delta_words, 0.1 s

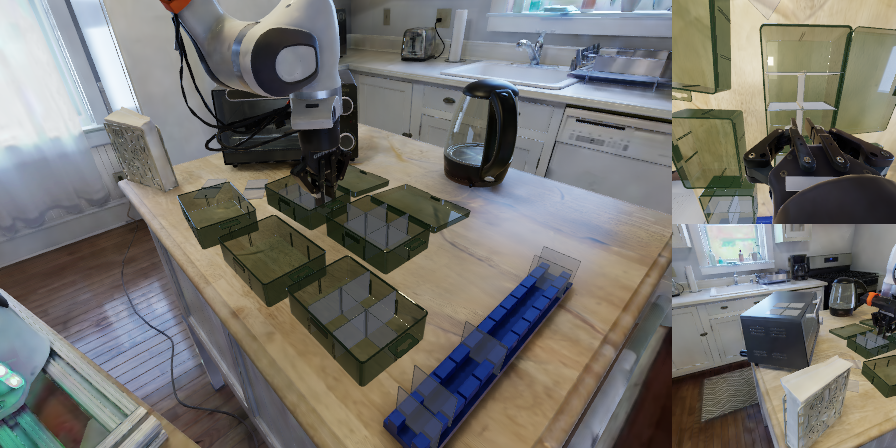R -34 339 620, 3 100 2, 73 -3 68, 22. Camera 384, -2 54 84, 100 4 0

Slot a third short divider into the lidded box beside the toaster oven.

R up 13 open 1
